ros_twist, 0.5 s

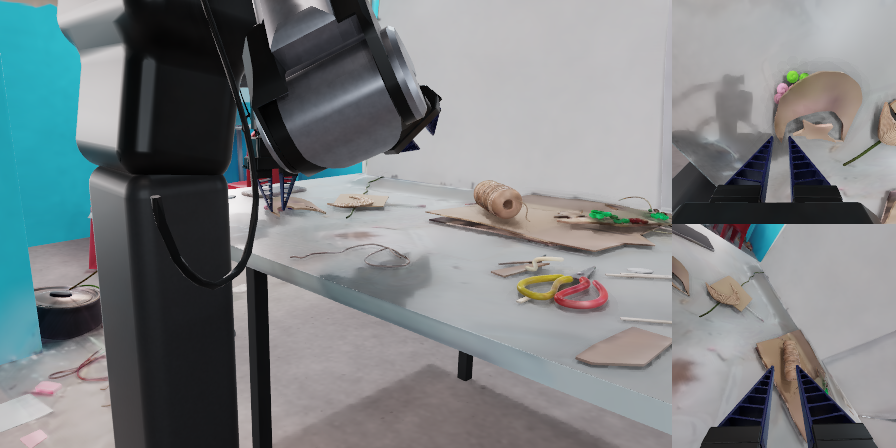R 379 -111 176, 84 43 -33, 52 -46 72, 32. L 285 198 24, 1 0 -100, 97 -25 1, 25. Camera -375 -754 248, 64 74 -22, 76 -65 0

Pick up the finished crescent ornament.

right_twist: {linear: {x: 0.000, y: 0.000, z: 0.000}, angular: {x: 0.00, y: 0.00, z: 0.00}}
right_gripper: {position: 0.031}
left_twist: {linear: {x: 0.001, y: -0.001, z: -0.014}, angular: {x: 0.00, y: 0.00, z: 0.00}}
left_gripper: {position: 0.000}
